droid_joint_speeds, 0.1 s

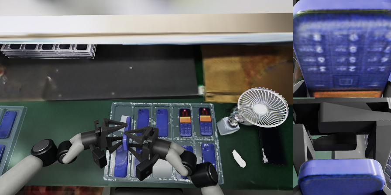R joints 12 30 -15 -130 -24 -24 -50, 399 53 209, 26 95 -19, 62 -1 79, 51. L joints -34 58 -56 -95 -10 -45 -7, 428 72 187, 28 -94 -21, -62 -1 -79, 56. Camera 305 -25 772, 39 4 -92, 2 -100 -3

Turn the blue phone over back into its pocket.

[0.00, 0.00, -0.01, -0.01, 0.00, 0.00, 0.00, 0.53, -0.04, 0.02, -0.02, -0.01, 0.04, 0.02, -0.05, 0.21]
